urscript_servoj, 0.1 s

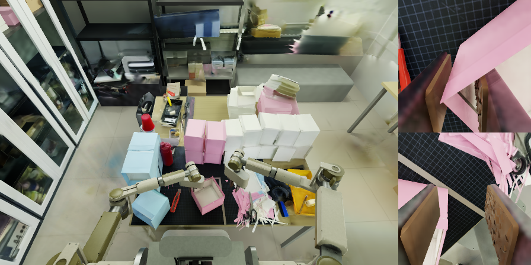R joints -10 65 -87 -93 -91 -70, 474 -217 181, -13 -4 -99, -73 -67 12, 34. L joints 21 93 -62 -71 81 -58, 503 36 82, 0 0 -100, -15 -99 0, 16. Camera -59 -9 1301, 65 0 -76, 0 -100 0
servoj([-0.1766, 1.1427, -1.5159, -1.6279, -1.5825, -1.2167]) # right
rq_move(151) # right
servoj([0.3731, 1.6194, -1.0827, -1.2306, 1.4092, -1.0111]) # left
rq_move(206) # left

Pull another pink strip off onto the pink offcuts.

servoj([-0.1253, 1.1663, -1.5816, -1.6185, -1.5535, -0.9918]) # right
rq_move(152) # right
rq_move(216) # left
